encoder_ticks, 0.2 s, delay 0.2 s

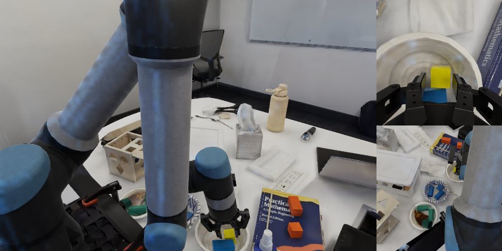R joints -228 -48 141 -194 -82 -88, 396 -192 49, 23 -4 -97, 63 -75 18, 39. Camera -28 -458 641, 64 63 -44, 69 -72 -3
-552,1498,3655,-156,1120,1042,39

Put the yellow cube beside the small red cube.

-551,1512,3649,-164,1119,1042,37
